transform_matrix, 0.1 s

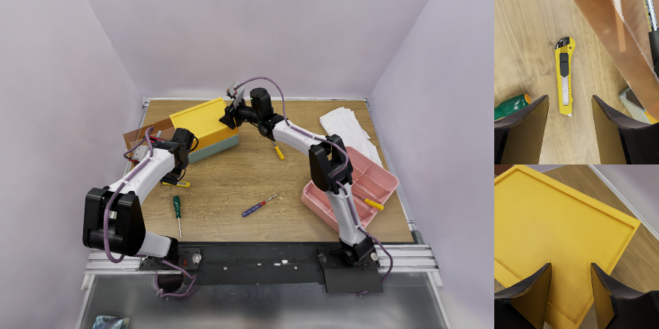R 515 129 163, 46 86 -22, 88 -47 2, 43. L 287 329 98, 25 59 -77, 97 -18 17, 47. Camera -111 44 854, 50 -1 -87, -1 -100 0
right matrix: 0.083 0.883 0.461 0.515 0.201 -0.468 0.860 0.129 0.976 0.021 -0.217 0.163; gripper: 0.043
left matrix: 0.039 0.969 0.245 0.287 0.784 -0.182 0.593 0.329 0.619 0.169 -0.767 0.098; gripper: 0.047

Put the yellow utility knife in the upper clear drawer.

right matrix: 0.109 0.884 0.455 0.512 0.225 -0.468 0.855 0.129 0.968 0.009 -0.250 0.145; gripper: 0.044
left matrix: 0.042 0.978 0.205 0.288 0.774 -0.162 0.612 0.334 0.632 0.133 -0.763 0.084
